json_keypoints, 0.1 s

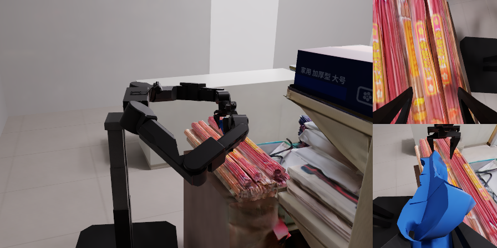R 544 -137 -57, -1 86 -51, 100 0 -2, 31. L 572 108 -141, 1 -49 -87, -100 -5 2, 63. Base. Camera 203 -1620 516, 8 94 -34, 100 -9 0
{"right": {"points": [544.8, -239.8, 4.6, 518.2, -136.8, -56.4, 569.1, -136.8, -57.5]}, "left": {"points": [570.1, 166.9, -36.8, 530.3, 105.6, -140.6, 612.9, 110.0, -141.9]}, "base": [0.0, 0.0, 0.000]}

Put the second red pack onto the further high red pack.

{"right": {"points": [543.3, -244.5, 9.4, 533.2, -142.3, -53.5, 553.2, -142.4, -53.7]}, "left": {"points": [571.2, 167.9, -44.2, 536.3, 109.1, -151.2, 618.4, 118.5, -151.2]}}
